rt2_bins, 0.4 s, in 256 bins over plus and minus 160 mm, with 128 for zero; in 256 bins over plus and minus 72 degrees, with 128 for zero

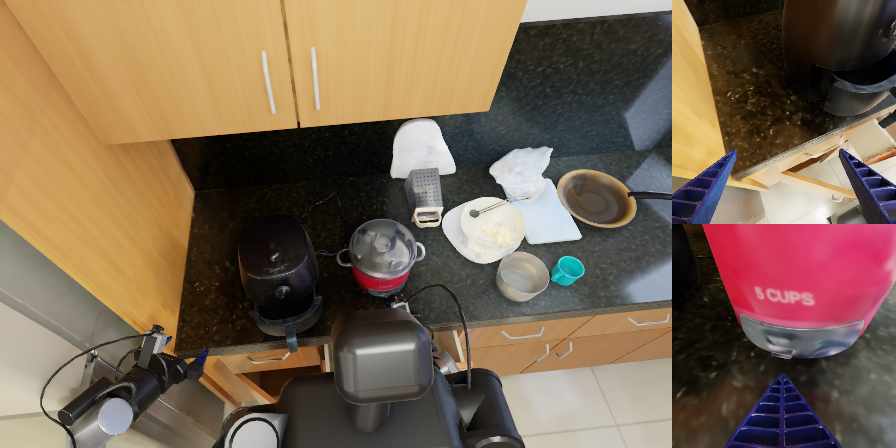R 367 -129 20, 89 24 -39, 26 -97 0, 0. L 247 410 188, 75 -34 -57, -40 -92 2, 103. Camera -120 46 1192, 56 -3 -82, -10 -99 -3

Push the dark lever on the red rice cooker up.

0 138 129 129 128 128 128 255 128 128 128 128 128 128 0
